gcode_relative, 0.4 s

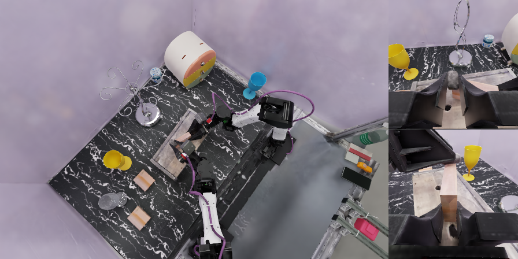R 361 5 167, 32 94 8, 95 -32 0, 21. L 377 70 237, 100 -7 -1, -7 -100 -1, 22. Camera 207 161 1056, 16 -23 -96, -79 -62 1

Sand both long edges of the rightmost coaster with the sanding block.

T1 G91 G1 X0.0 Y-0.8 Z10.3 A-0.3 B0.5 C0.4 S0.0
T2 G91 G1 X-25.5 Y21.6 Z28.3 A-0.5 B-0.4 C4.3 S0.0
